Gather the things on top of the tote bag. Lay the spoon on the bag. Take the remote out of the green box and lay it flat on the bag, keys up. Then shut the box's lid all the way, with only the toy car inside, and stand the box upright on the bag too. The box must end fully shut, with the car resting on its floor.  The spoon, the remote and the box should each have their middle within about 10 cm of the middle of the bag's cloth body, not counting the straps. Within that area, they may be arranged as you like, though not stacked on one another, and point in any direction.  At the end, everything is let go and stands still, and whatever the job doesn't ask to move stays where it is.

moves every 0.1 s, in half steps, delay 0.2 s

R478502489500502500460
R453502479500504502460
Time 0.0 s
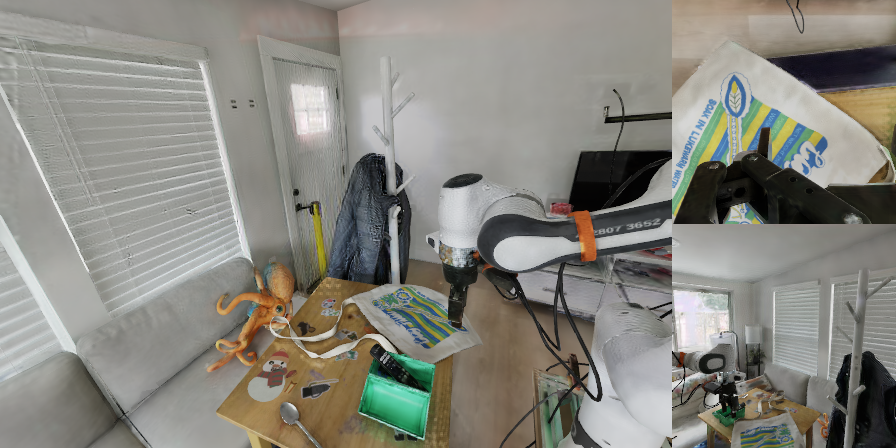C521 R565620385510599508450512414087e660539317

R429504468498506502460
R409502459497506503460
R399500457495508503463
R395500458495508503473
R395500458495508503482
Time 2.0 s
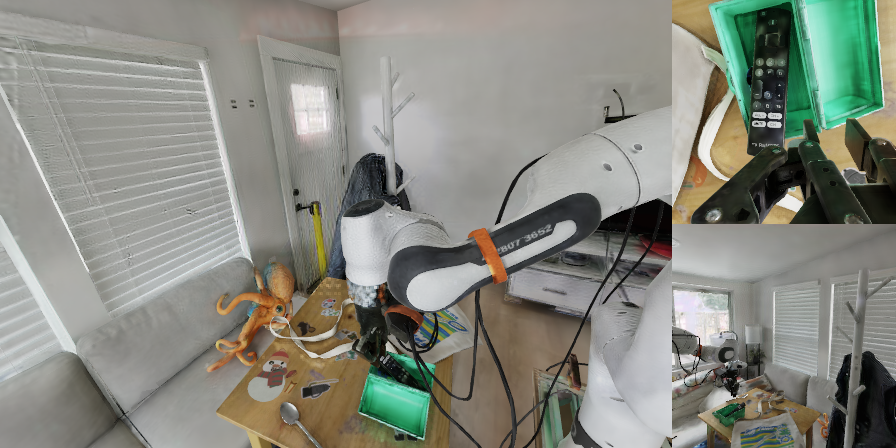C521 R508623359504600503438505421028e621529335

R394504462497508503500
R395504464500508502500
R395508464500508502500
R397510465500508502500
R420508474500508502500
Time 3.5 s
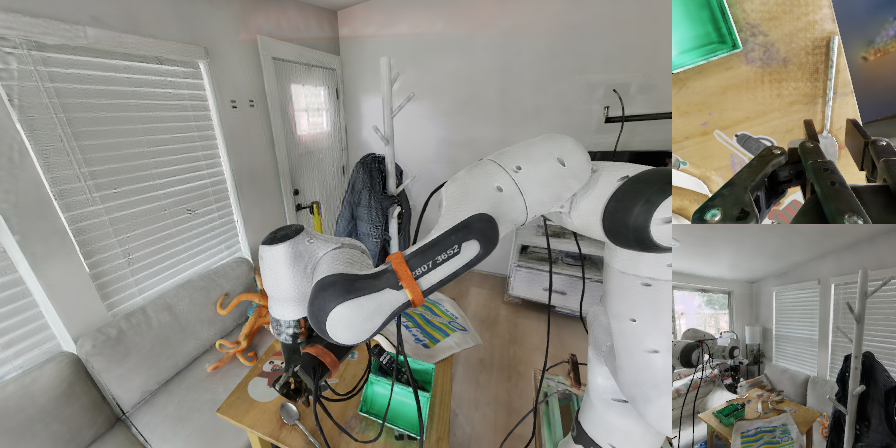C521 R474627344500600498433499426028e593536346

R473502494
R479500495
R484498497
R490498500
R492496500
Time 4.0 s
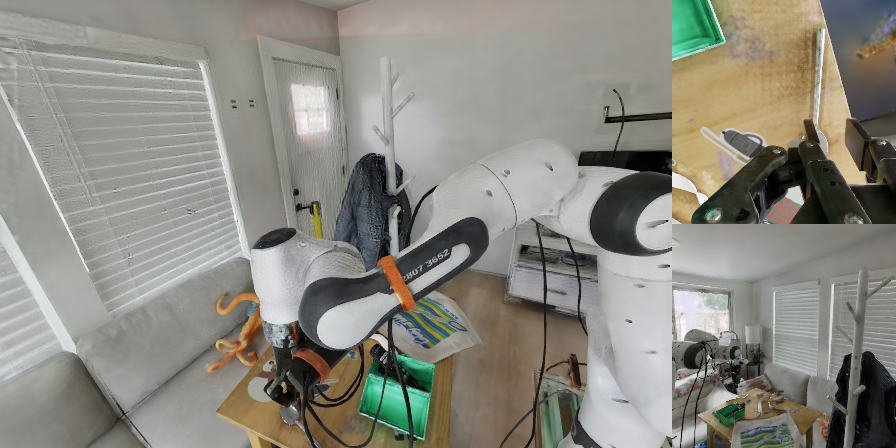C521 R471628343500600498432498426028e590537347

R496498501
hold
hold
hold
hold
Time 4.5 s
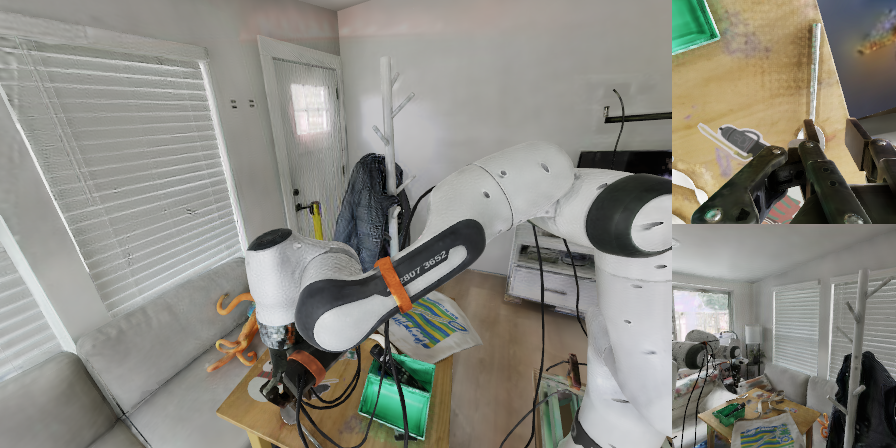C521 R470627343500600499432499427028e589538347

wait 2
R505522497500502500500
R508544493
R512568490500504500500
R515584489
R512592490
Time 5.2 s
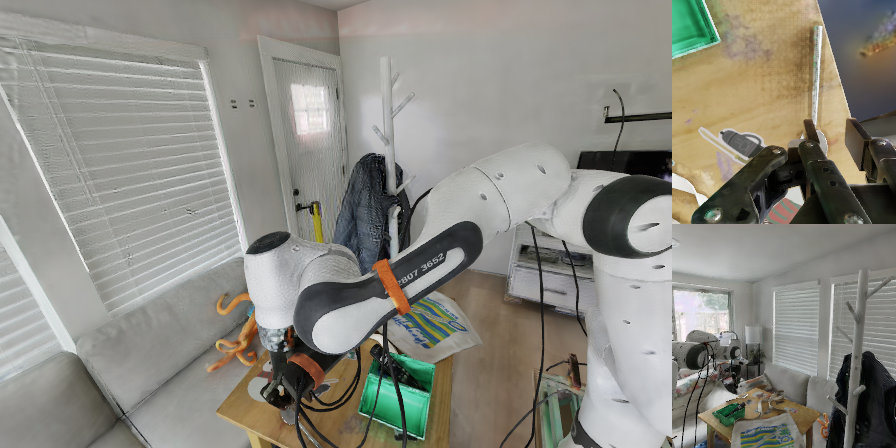C521 R471631342502600499431501428028e588538347

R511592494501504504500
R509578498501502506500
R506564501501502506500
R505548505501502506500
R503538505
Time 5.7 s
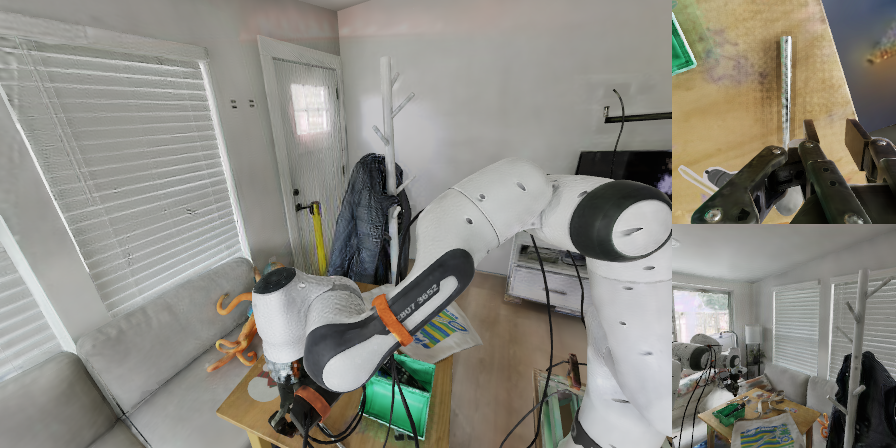C521 R472646340502600499430501429028e585540348

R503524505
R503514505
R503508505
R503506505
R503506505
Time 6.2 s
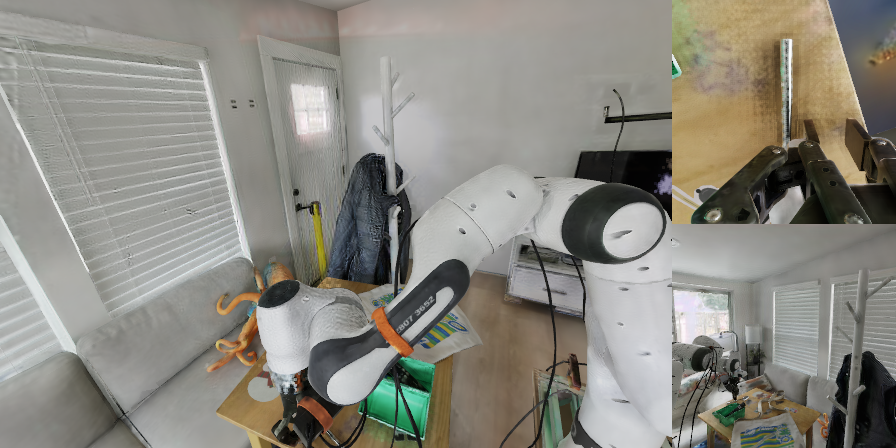C521 R472650340502600498430500429028e584541349

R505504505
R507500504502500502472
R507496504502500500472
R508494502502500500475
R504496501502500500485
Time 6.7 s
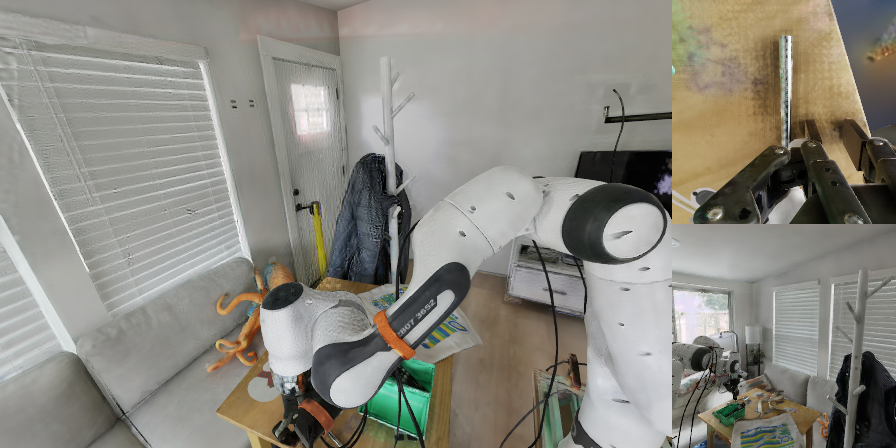C521 R472651341500600499429499429015e584540348

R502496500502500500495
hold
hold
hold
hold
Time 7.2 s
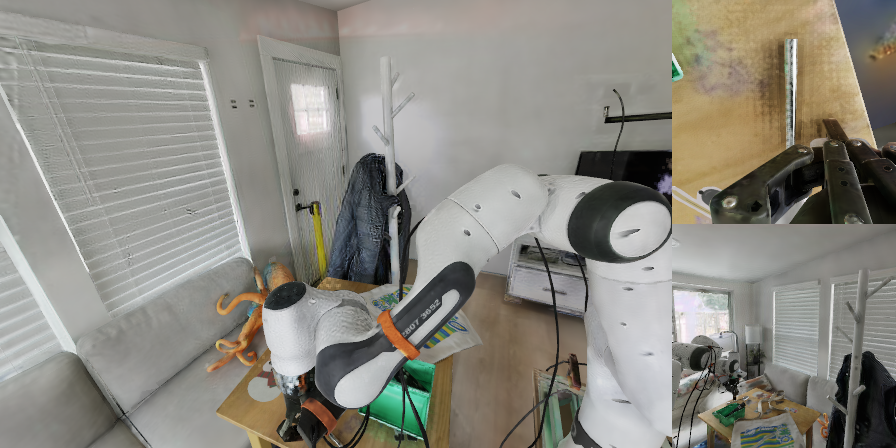C521 R473651341500600500429500429000e585540348

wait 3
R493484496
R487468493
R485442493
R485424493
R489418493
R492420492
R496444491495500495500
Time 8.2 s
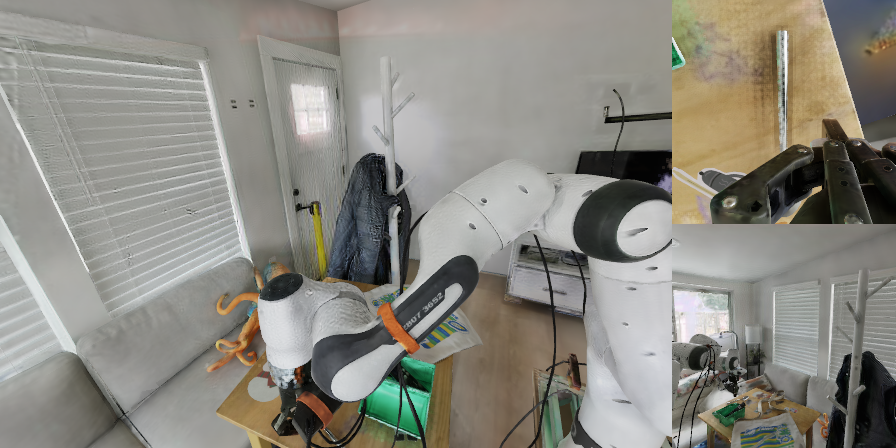C521 R471644341498600501429500429000e586539347

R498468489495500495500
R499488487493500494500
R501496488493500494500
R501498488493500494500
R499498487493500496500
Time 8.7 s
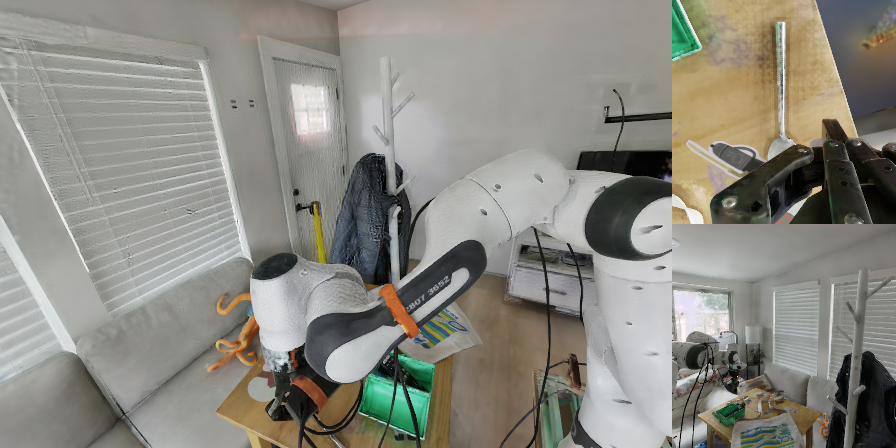C521 R470636341498600503429500429000e588538346

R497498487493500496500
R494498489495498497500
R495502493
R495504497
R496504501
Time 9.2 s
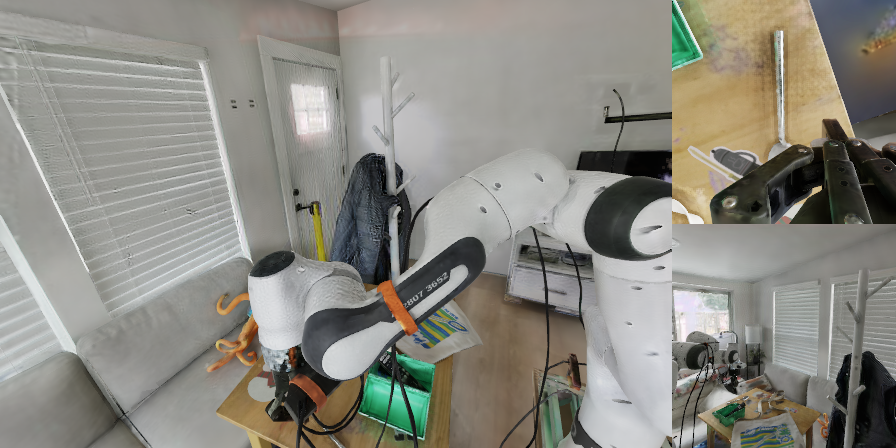C521 R471635340500600501429500430000e588538346

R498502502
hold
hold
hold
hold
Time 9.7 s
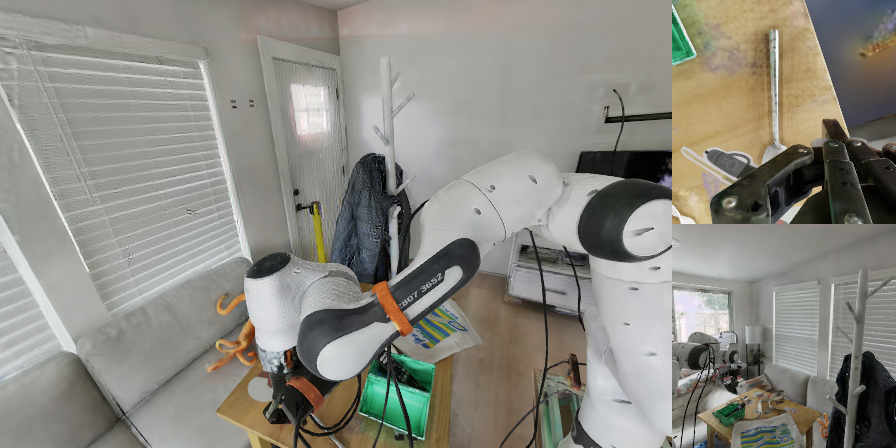C521 R470636339500600500430500429000e587539347

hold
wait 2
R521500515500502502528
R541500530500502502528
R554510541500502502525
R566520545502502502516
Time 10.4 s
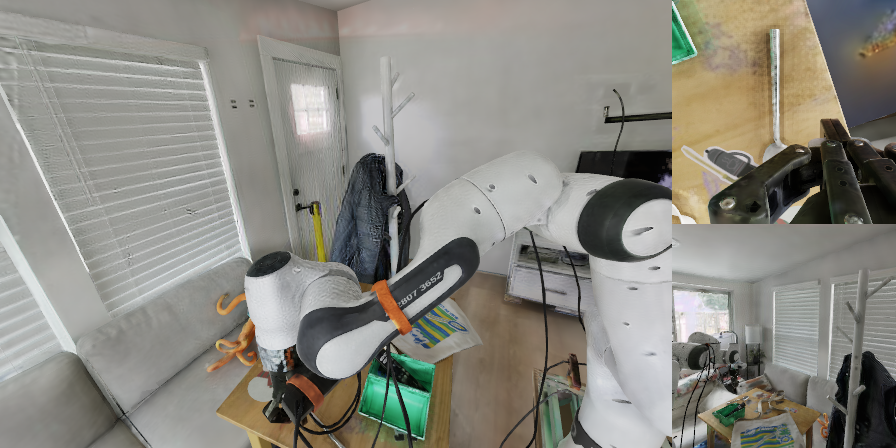C521 R470636340501600499429500429012e587538347

R552544532503502503507
R537566518503500505500
R521570507503500505500
R513566505503500505500
R505554505503500505500
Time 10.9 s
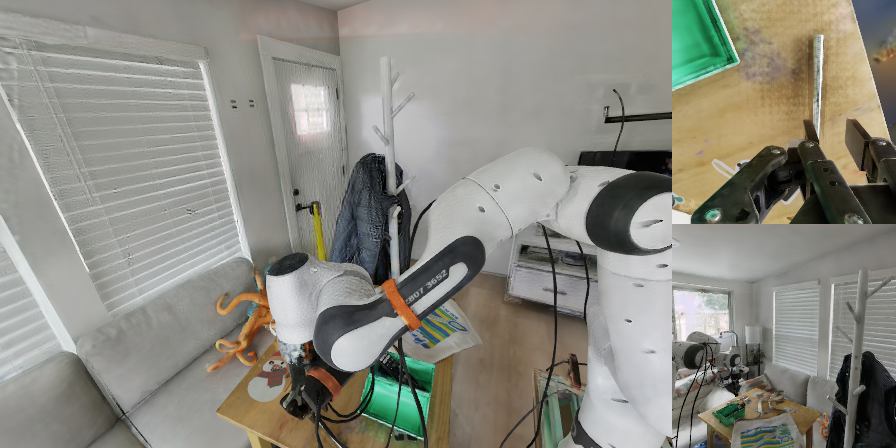C521 R478643345502600498429500430028e590537347

R500544508505500507500
R498532510505500507500
R498520510505500505500
R498512510505500505500
R496510509505500505500
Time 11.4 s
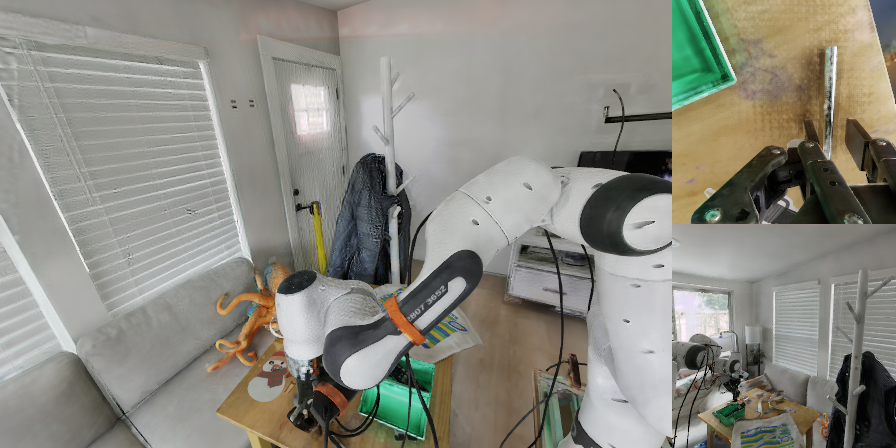C521 R479650345502600497429499430028e590537348

R496510509505500505500
R496510509505500505500
R498508508505500503472
R501506506505500503472
R502502502504500501475
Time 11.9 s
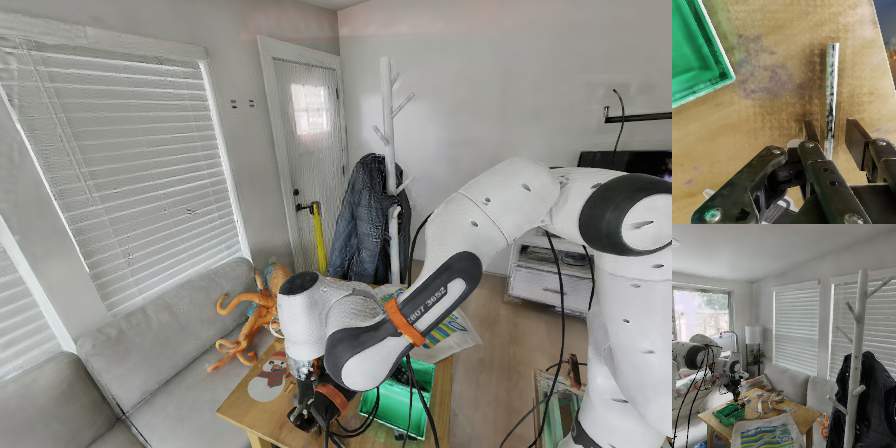C521 R479650346501600497429499430026e590537348

R502500500504500501485
R502498500502502500493
R502498500502502500493
R502498500500502500493
hold
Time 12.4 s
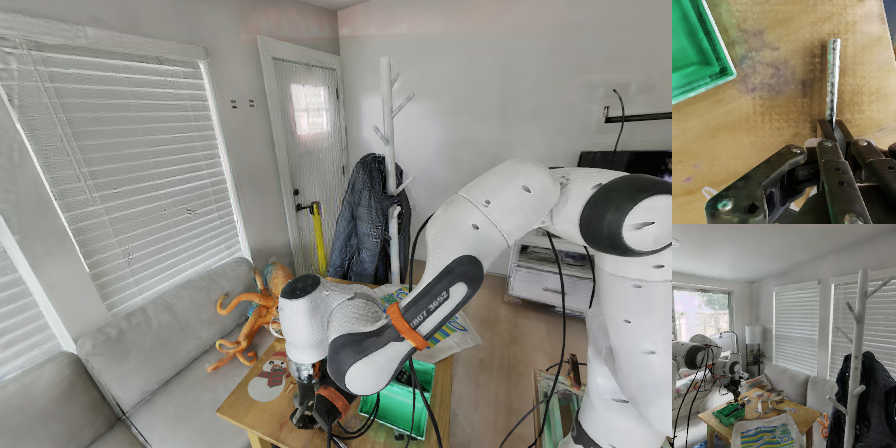C521 R478651346500600499430499429007e589537348

hold
hold
hold
R497482497
R491464494
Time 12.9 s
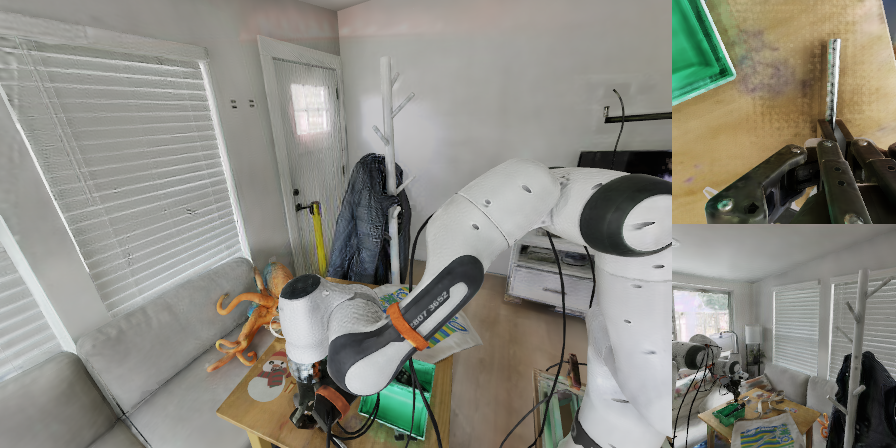C521 R478651346500600499429499429007e590537347

R487440493
R486420491
R488414491
R490416490
R494442489
R497466487495502495493
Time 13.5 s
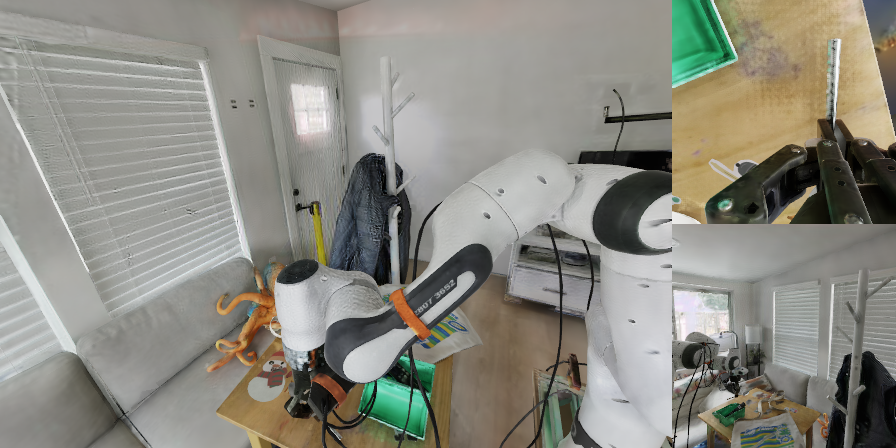C521 R476640347498600502429500429007e592536346

R497484487493502494493
R499492487493500494493
R497494487493500494493
R497494487493500494493
R495494487493500496493
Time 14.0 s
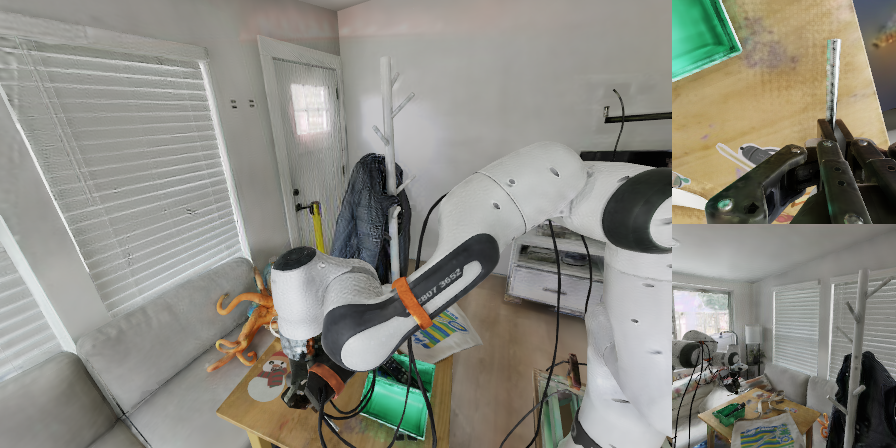C521 R476636347498600502429500430007e594535346

R492498490495500497493
R493502492
R495506497
R496506499
R498504502
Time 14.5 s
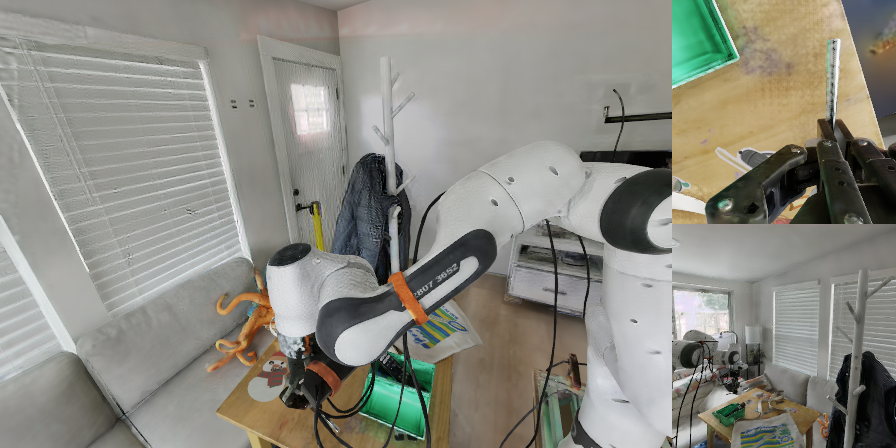C521 R476635345500600500428500430007e593536346

hold
hold
R502496502
R502496502
R503498503
R503498503
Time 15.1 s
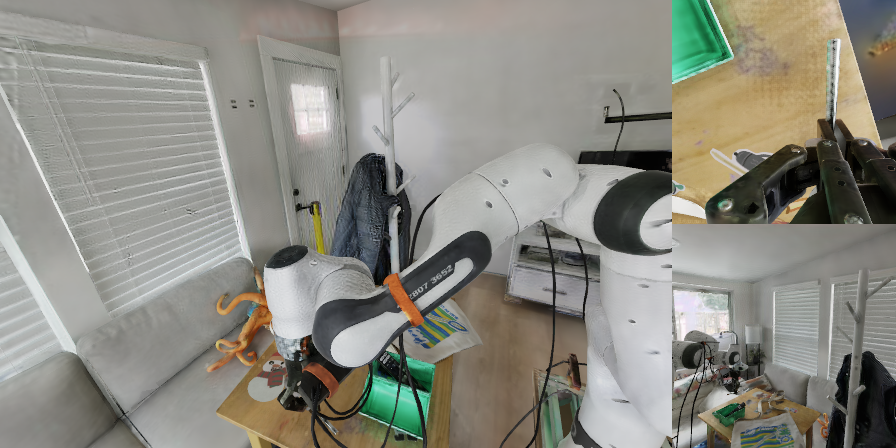C521 R475636345500600499428500430007e592536346

R503498503
R503498503
R504498501
R504498501
R504498501
R515476514500488500493
R529454527500478500493
R542440542500468500493
R552432551502464502493
R561444557502462502493
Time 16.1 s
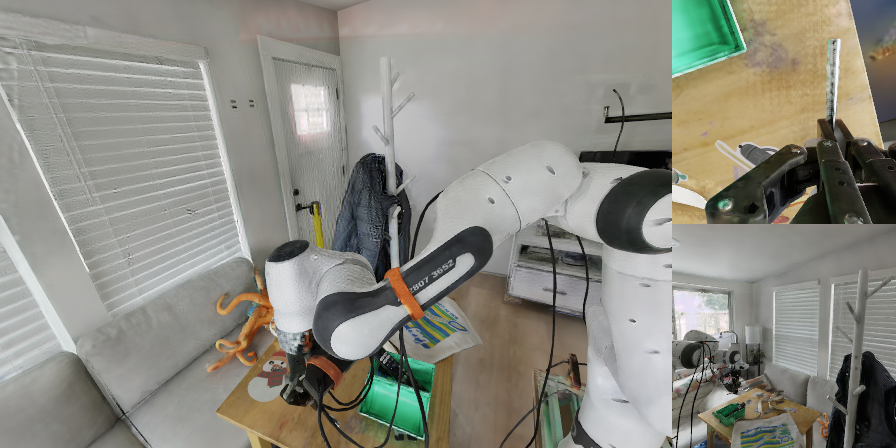C521 R477633347501600499433500425007e594535346

R569458560502462502493
R576476564502462500493
R579488569500464500493
R581498569500464500493
R579502571500464502493
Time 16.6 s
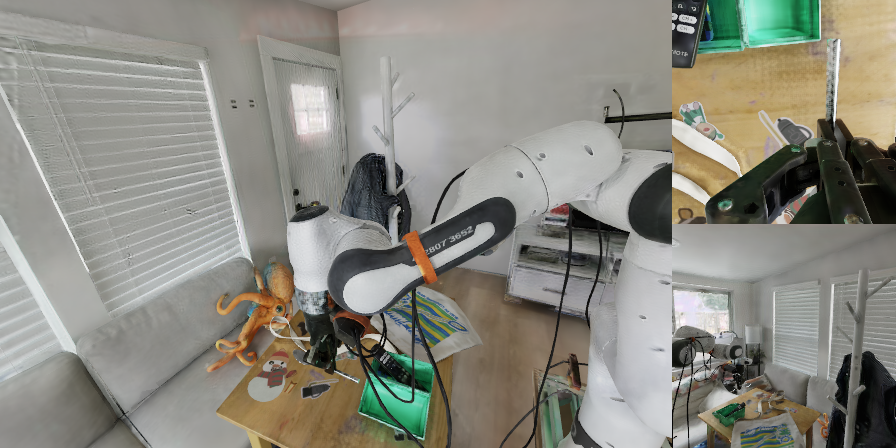C521 R487623359501600499456500410007e604531344

R579504569502464502493
R577504568501464504493
R575504568501464504493
R573502567501464504493
R571502569501466506493
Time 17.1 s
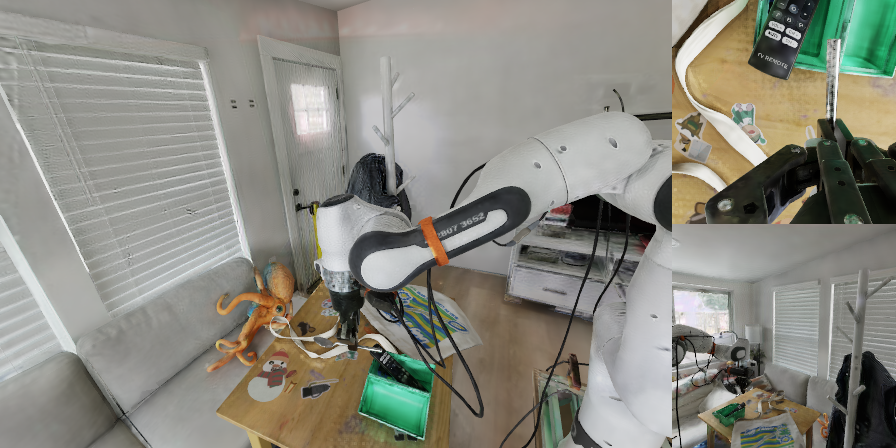C521 R499623371502600499476499403007e612530342

R569502569501466506493
R569504569501464506493
R567504568503464507493
R567504566503464507493
R565504568503464507493
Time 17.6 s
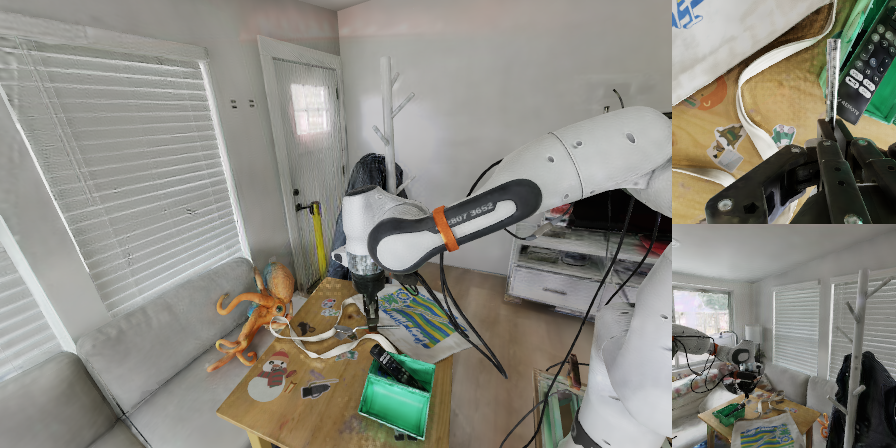C521 R514623385503600498501498400007e620528340

R564502570503464507493
R564502572503464507493
R564504572505464507493
R565504574505464505493
R565504574505464505493
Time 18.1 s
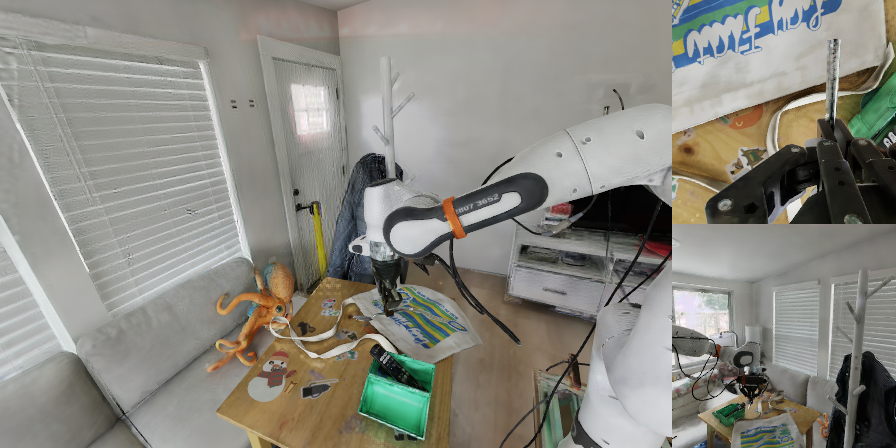C521 R525622396503600497521496402007e625528339

R567504576507464504493
R567504578507468504493
R569504579510474502493
R569504579510484502493
R569506579510492502493
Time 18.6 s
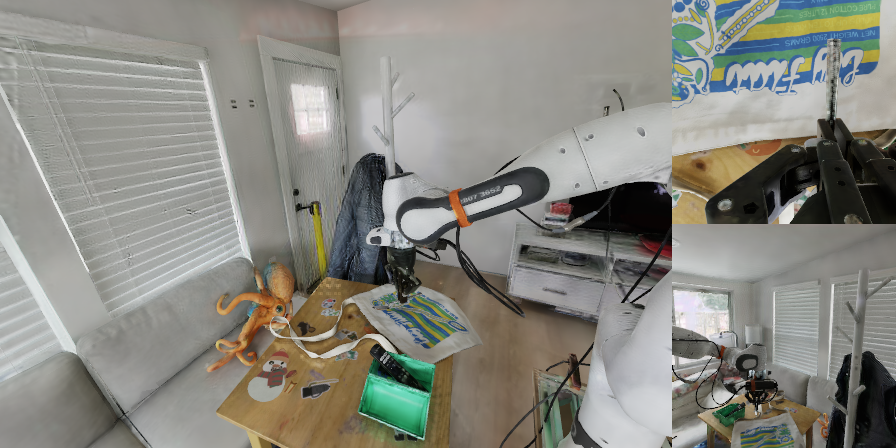C521 R538623410501600496543496410007e629528339

R563522576508496502493
R558538572508496502493
R546562559508498502493
R534578551508498500493
R518568537508498500493
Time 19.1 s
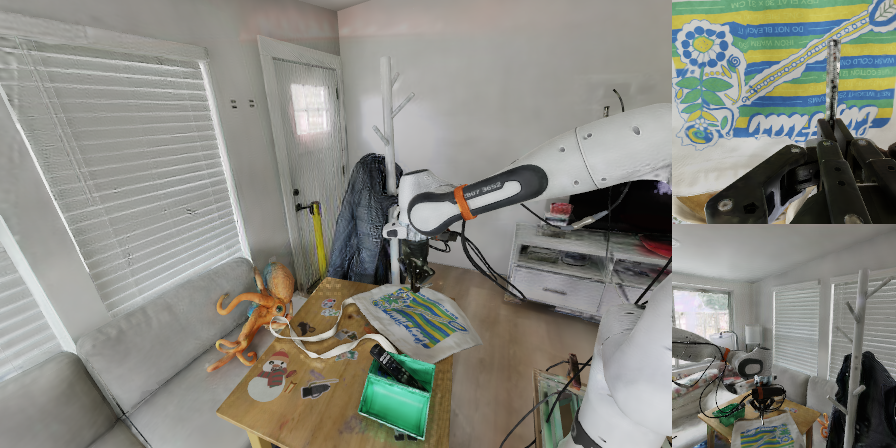C521 R550626421500600496545496411007e630528340

R511568533509498498493
R508562530508498500493
R508558530510498500493
R508550530508498500493
R508544526508498500493
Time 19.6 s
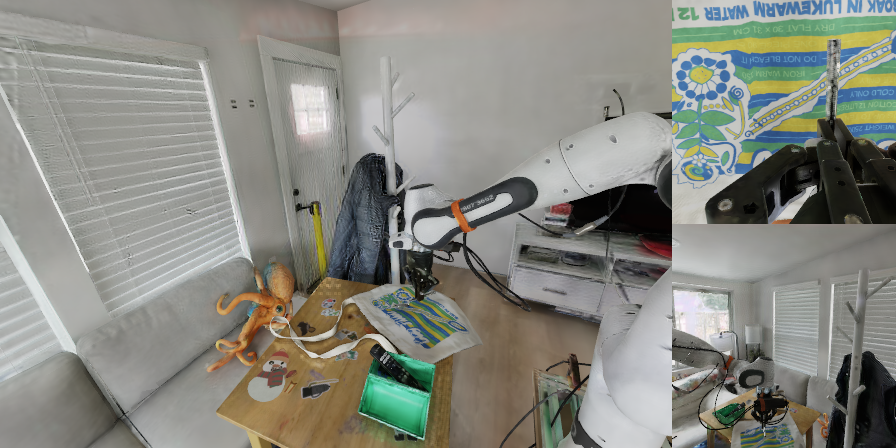C521 R553637424500600496546496411007e628528343

R506538526508498500493
R505534524508498500493
R503530523508498500493
R502530521508498500493
R502530521508498500493
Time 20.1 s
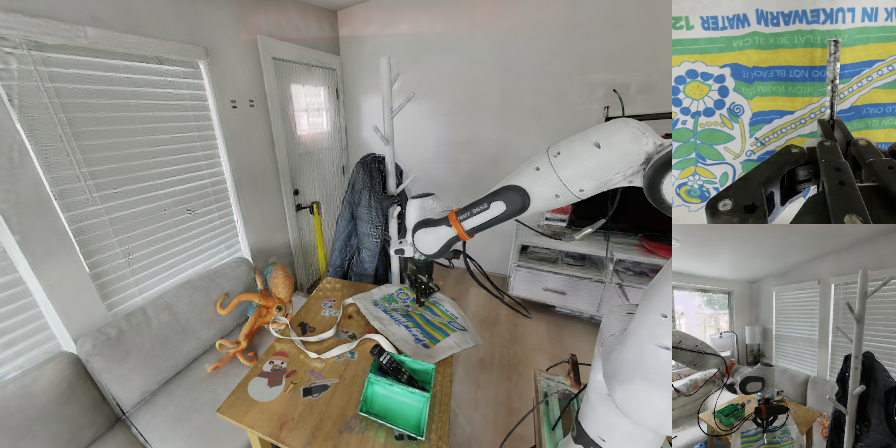C521 R554642425500600496546496411007e627528345

R502530521508498500493
R502526519508498500493
R502520519508498500493
R502514519508498500493
R500510518508498500493
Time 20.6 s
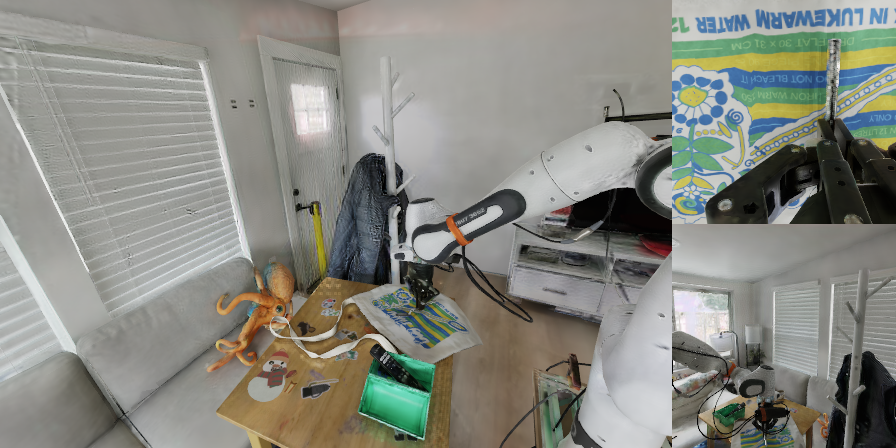C521 R554645426501600496546496411007e625528346

R500510518508498500493
R501508515506500499493
R500508508
R499504504
hold
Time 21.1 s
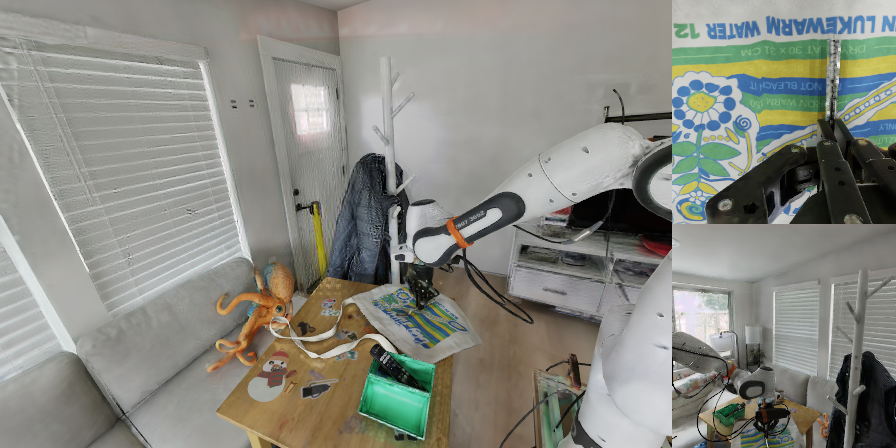C521 R554647428501600499547499412007e625528346

R497498497
R497498497
R497498497
hold
hold
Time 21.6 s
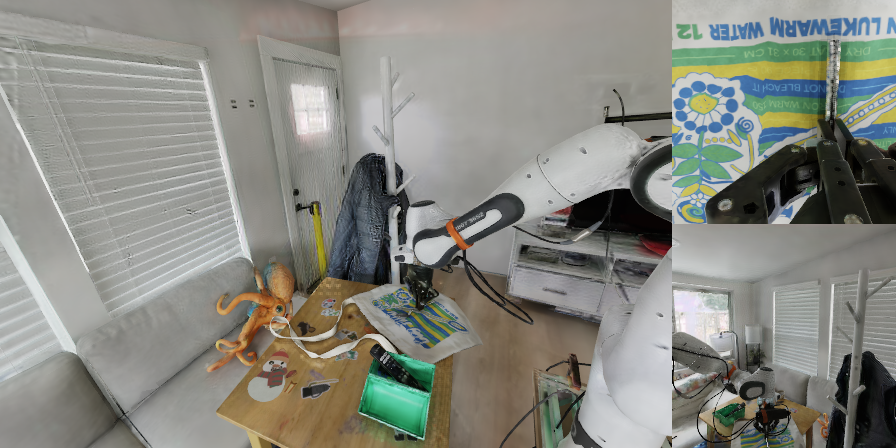C521 R554647428501600500547499412007e625528347

hold
hold
hold
R500496500500498500521
R500496500500498500521
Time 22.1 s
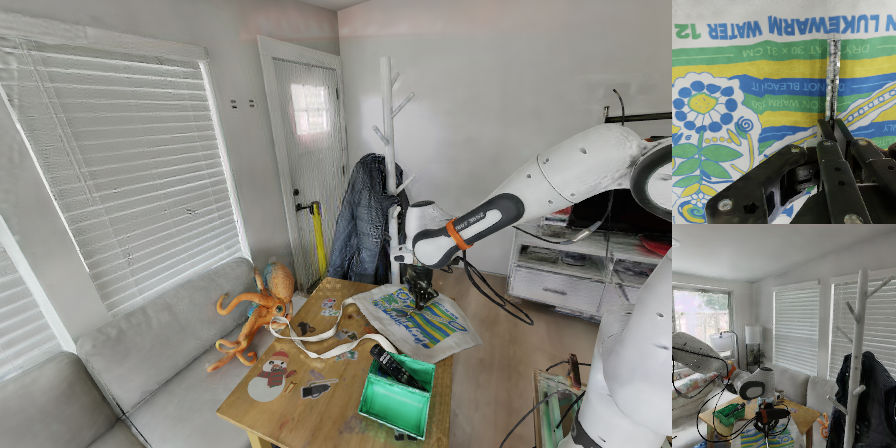C521 R554647428501600500546499411007e625528347

R498466500500498500520
R497436497500500500511
R486414480500514500532
R478404462498528500530
R469408444498538500527
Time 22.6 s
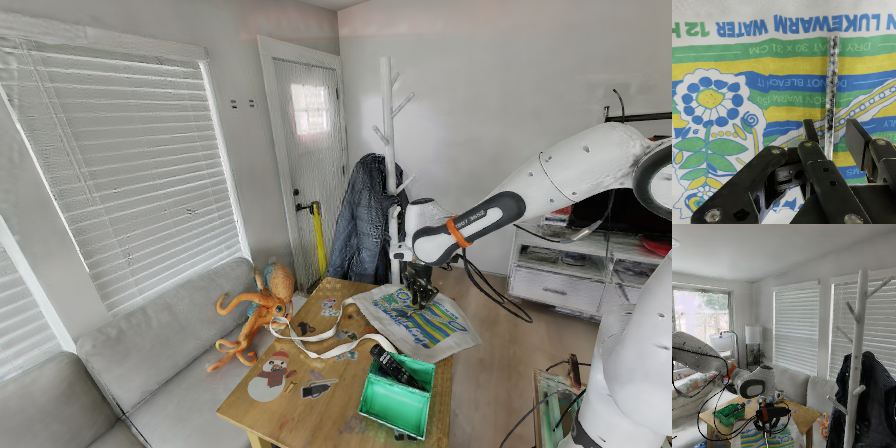C521 R553644428500600500546500411029e626528346

R463416434498542500518
R460426430496544499509
R456434429496546499500
R453444424494548499500
R448450421494550499500
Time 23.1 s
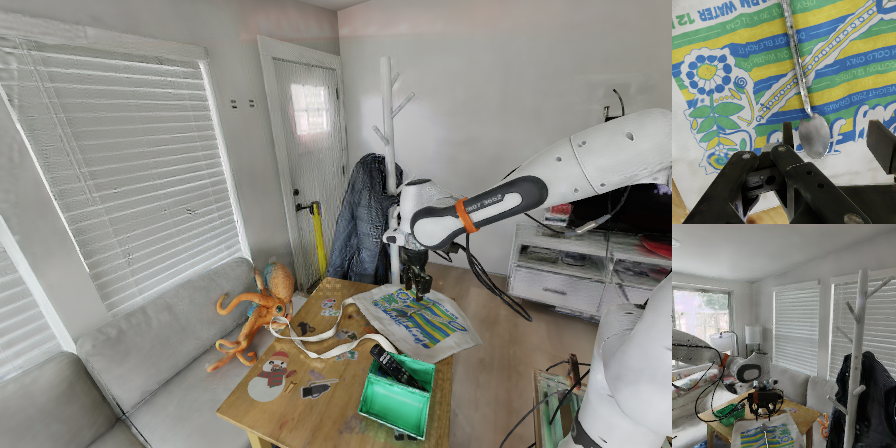C521 R546627420500600502520502402058e631528339

R443462416494550501500
R440470411494550501500
R440480409492550500500
R440488409492548500500
R440492409492548500500
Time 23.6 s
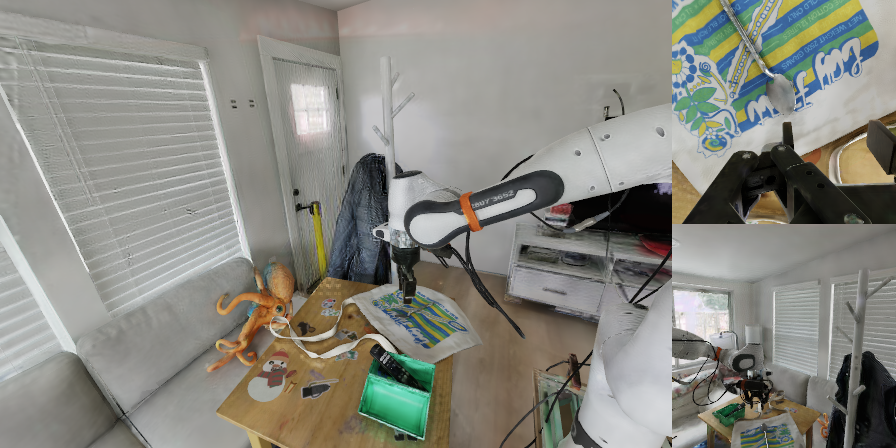C521 R536621409500600503492503400058e631528336

R440496409492548500500
R440498409492548500500
R440500413490546500500
R453500434490534500500
R456502441490530498500
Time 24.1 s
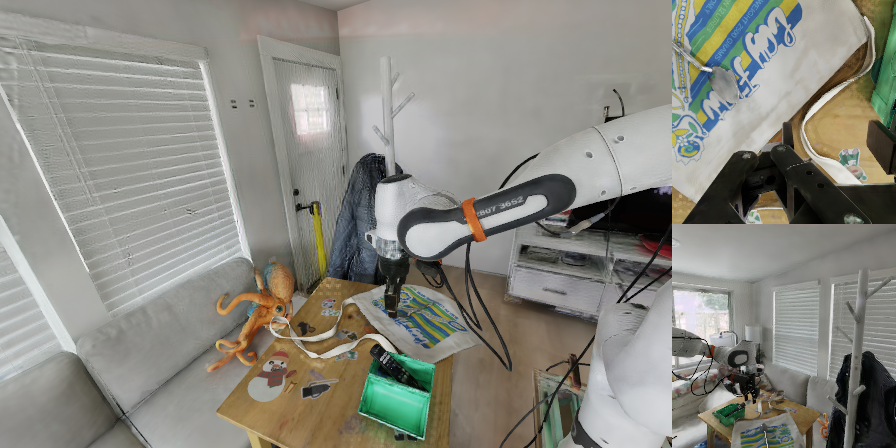C521 R525619393499600504460503408058e630528334

R460504448490528498500
R460504448490526498500
R466504451490520498500
R469504454490518498500
R472504459490516498500
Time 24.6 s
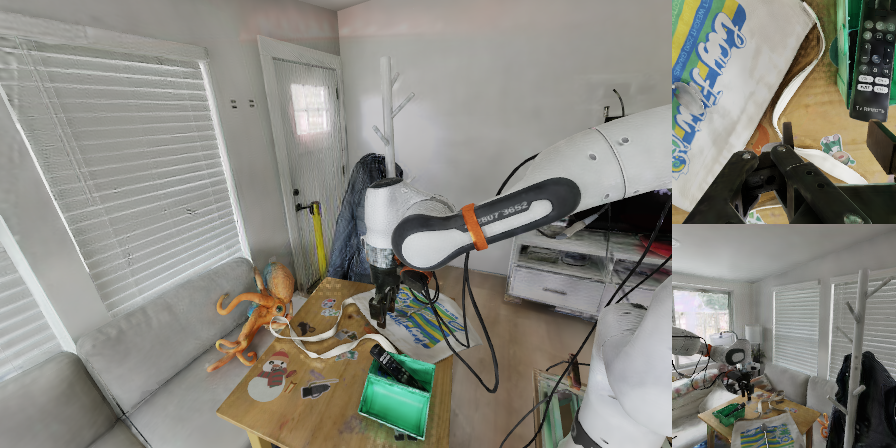C521 R519619385499600504445503416058e628528334

R475504464490514498500
R477504466490512498500
R479504467490510498500
R479504467488510497500
R479504467488510497500
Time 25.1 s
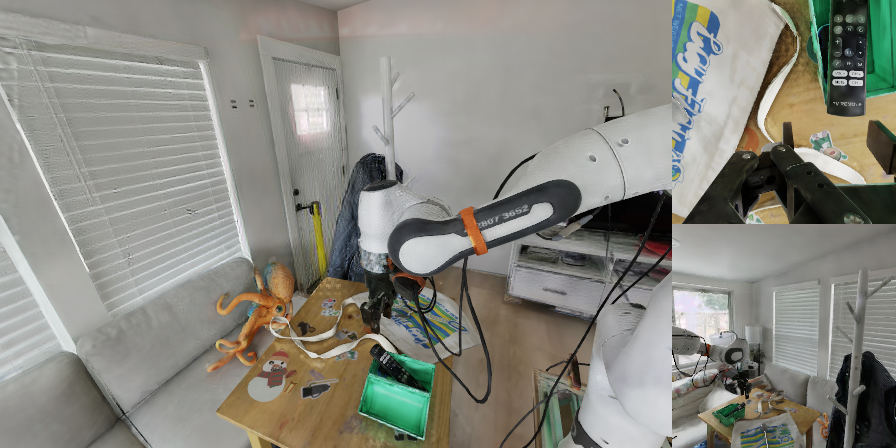C521 R516619382499600504438502421058e627528334

R482504469490508498500
R487504475491504496500
R491504477491502496500
R492504480491500496500
R494504482491500496500
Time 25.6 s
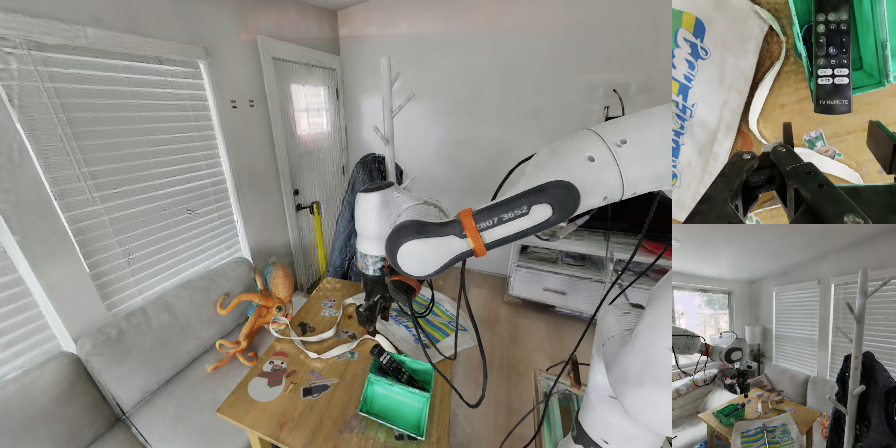C521 R514619380498600504435502424058e625528334

R494504482491500496500
R495504485490500498500
R496504491494500499500
hold
hold
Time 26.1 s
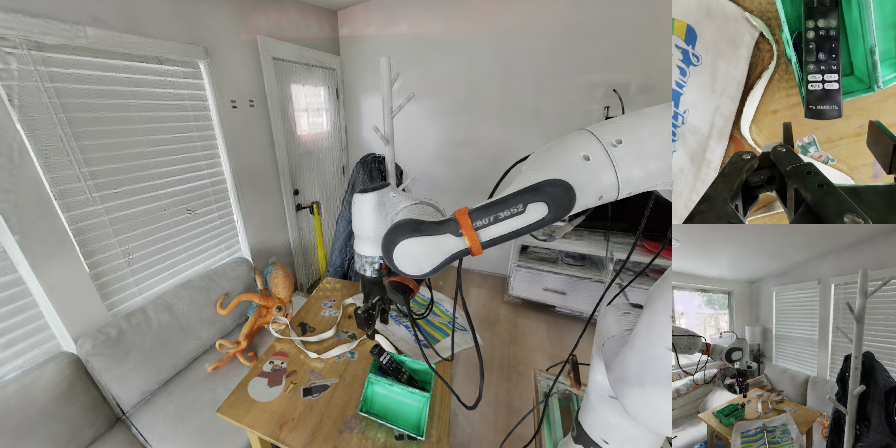C521 R513620377500600500435500424058e624528335

R503498503
R503498503
hold
hold
hold
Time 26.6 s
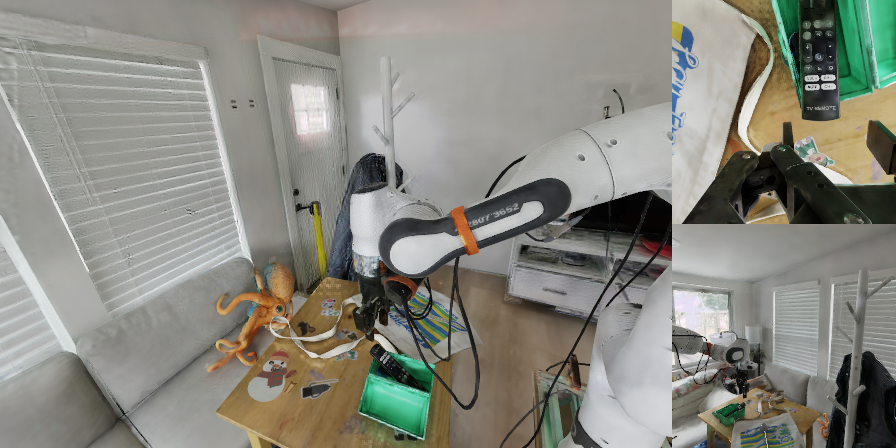C521 R513620377500600499435500424058e624528335

R502524502500502500500
R499550504
R499574504500506500500
R497592503502506502500
R495584503502506502500
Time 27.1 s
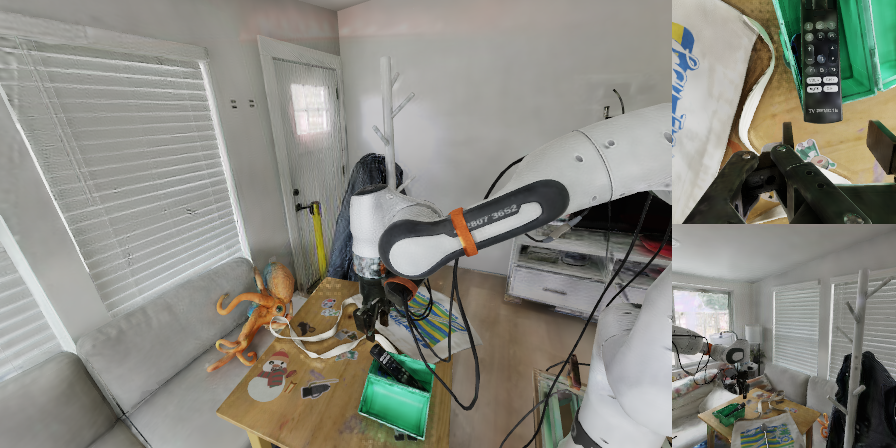C521 R513623378501600499435500424058e622528336

R496568501502506502500
R496542501503506503500
R496524501503506503500
R498512502505506505500
R498510502505506505500
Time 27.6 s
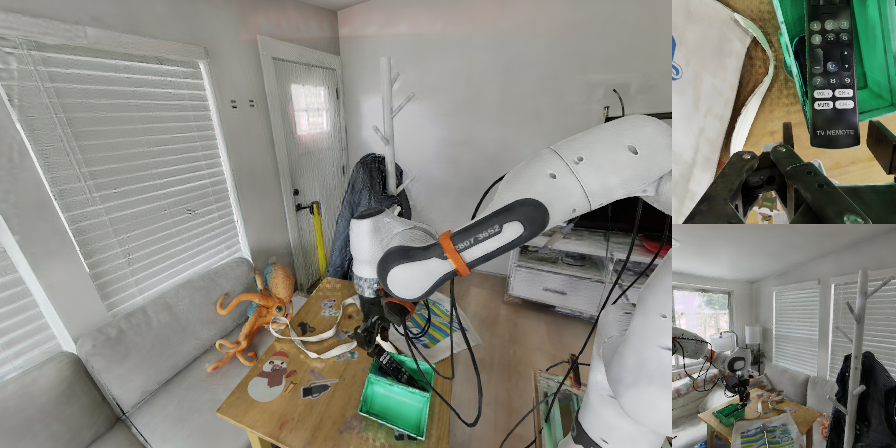C521 R513634378502600497434499425058e619529338

R498510502505506503500
R500510502505506503500
R502508502503504503460
R503504503504502501460
R503500503504500501460
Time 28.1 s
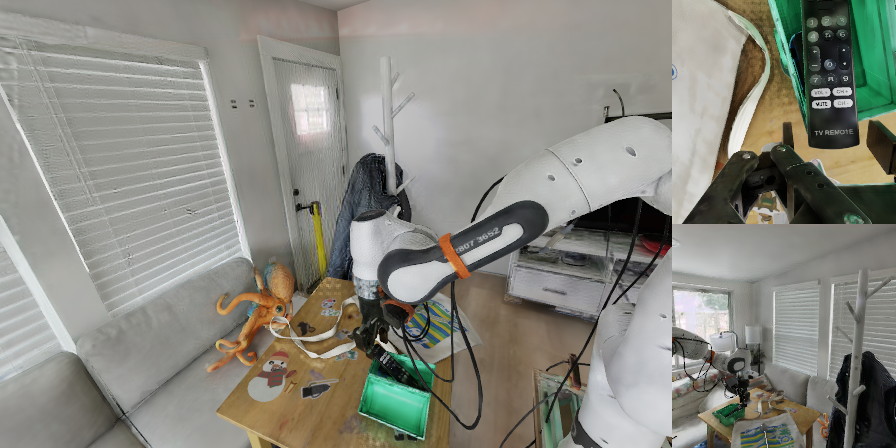C521 R512635378500600498433499426055e619529338

R503498503502500500460
R503496503502500500462
R503496503502498500462
R502498502502498498462
R502498502
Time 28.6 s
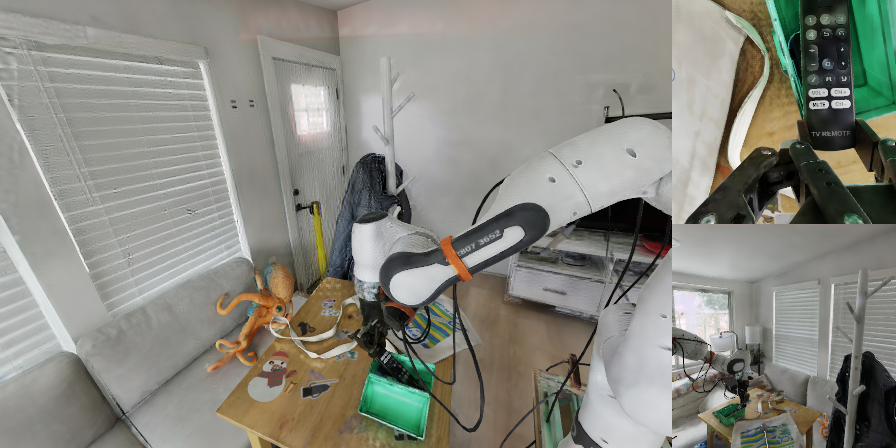C521 R512635378500600499432499426038e619529338

hold
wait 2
R498478500
R498456502
R495428503493500492490
R495406503487500487490
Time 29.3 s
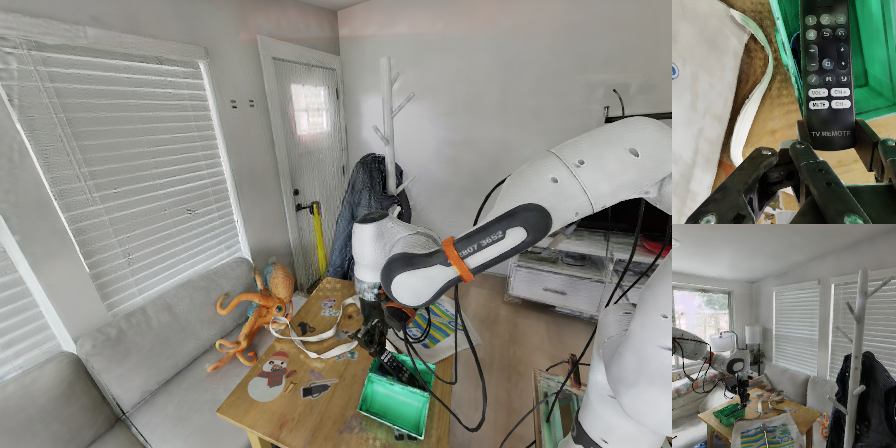C521 R512634378500600500433500426038e620529338

R492398507478500479490
R487402505473500475490
R483434504476500480490
R475468503480498487490
R476494499485498493490
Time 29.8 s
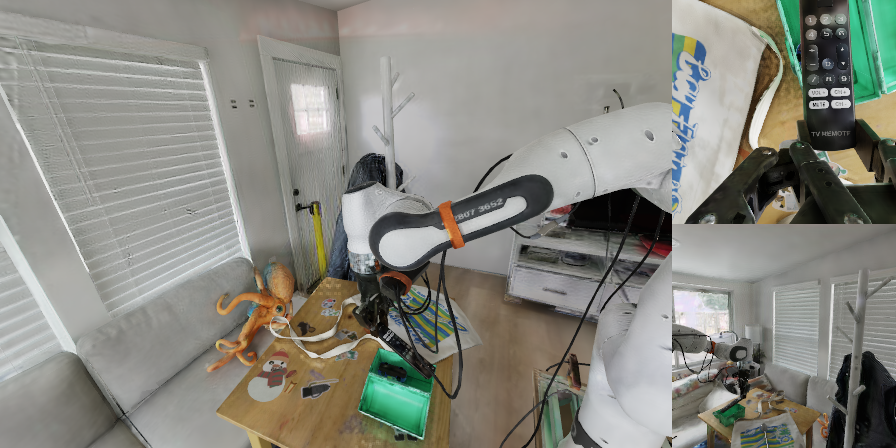C521 R515617379510599494432502427038e619529338

R480504496487496495490
R485504495488498497490
R487500495488498497490
R487498495490498498490
R491498496492498500490
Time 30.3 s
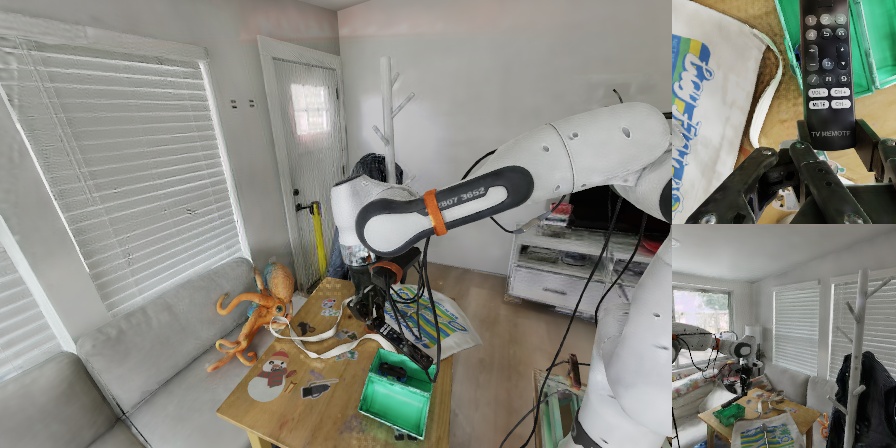C521 R513616379513599491432502427038e615529342

R494498499
hold
hold
hold
hold
